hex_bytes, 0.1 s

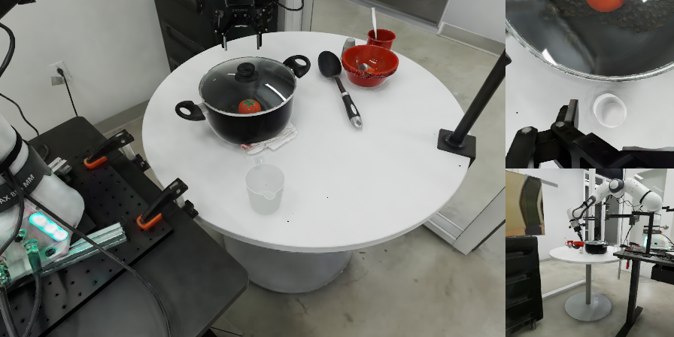R -48 451 828, 0 93 -36, -100 -2 -3, 88. Camera 582, -3 76 65, 100 4 0

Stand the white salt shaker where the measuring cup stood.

7CF80088380080080000F
